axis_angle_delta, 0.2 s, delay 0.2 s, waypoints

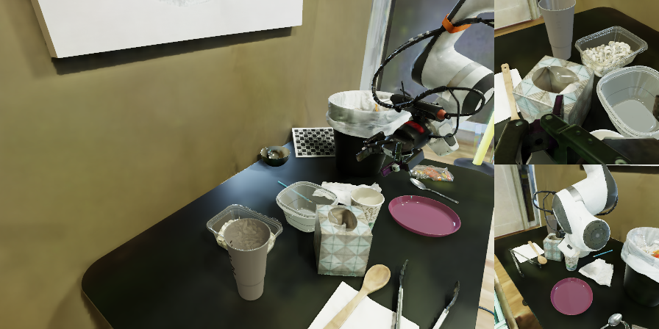R 454 -60 216, 40 81 -44, 89 -45 -3, 88. Camera 214 607 581, 63 -61 -47, -71 -70 -5

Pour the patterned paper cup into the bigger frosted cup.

position: -5.5 -9.5 -7.3; rotation: 0.14 -0.30 -0.94 6.5
